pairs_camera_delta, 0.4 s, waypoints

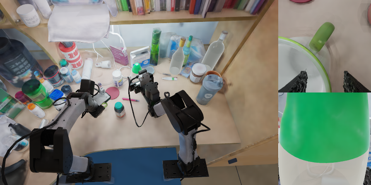R -14 -93 937, -44 -72 53, 90 -39 22, 94. L -220 90 904, 7 25 96, 75 63 -22, 44. Camera 897, -1 -51 -86

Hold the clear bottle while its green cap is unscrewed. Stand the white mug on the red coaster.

R: position x=+2 y=-1 z=+4 rotation rx=-0.9 ry=+0.1 rz=-0.7 | L: position x=+0 y=+0 z=+1 rotation rx=+0.1 ry=-0.1 rz=-0.8 grip=-1
